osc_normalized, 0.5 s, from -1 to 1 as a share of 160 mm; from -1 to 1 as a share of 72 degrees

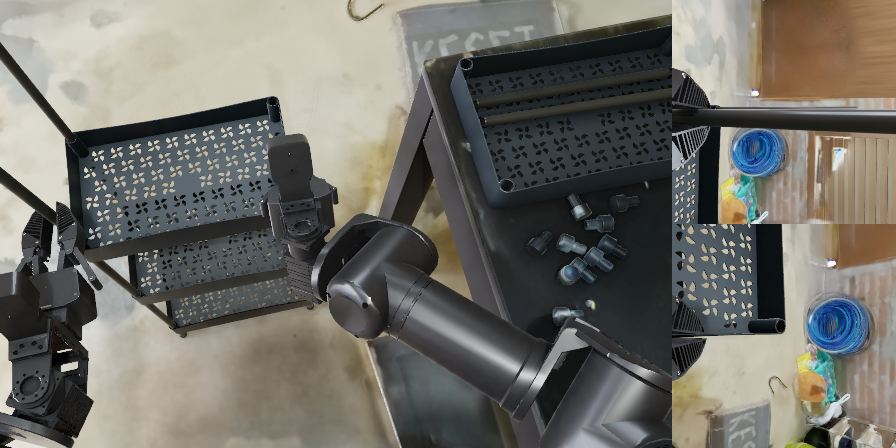R 557 12 630, 81 6 -59, 8 -100 0, 3. L 467 303 744, 97 10 -23, 11 -99 0, 12. Camera 147 -4 1467, 35 -4 -94, -12 -99 0

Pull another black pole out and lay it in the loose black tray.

[-0.038, -0.009, 0.096, 0.000, 0.003, 0.002, 0.14, 0.205, -0.721, 0.100, -0.006, -0.025, -0.149, 1.00]
